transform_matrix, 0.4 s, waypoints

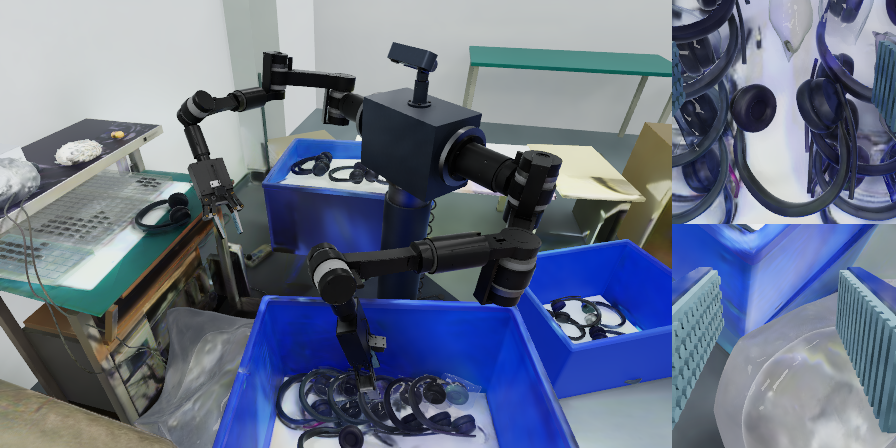R 580 -91 129, 2 68 -73, 100 5 7, 42. L 480 427 -3, -23 20 -95, 62 78 1, 67. Camera 852 823 775, -47 -68 -56, -83 56 0
right matrix: -0.084 0.996 0.022 0.580 0.732 0.047 0.680 -0.091 0.676 0.073 -0.733 0.129; gripper: 0.042
left matrix: -0.747 0.622 -0.235 0.480 0.590 0.783 0.195 0.427 0.305 0.007 -0.952 -0.003; gripper: 0.067

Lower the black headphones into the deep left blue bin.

done
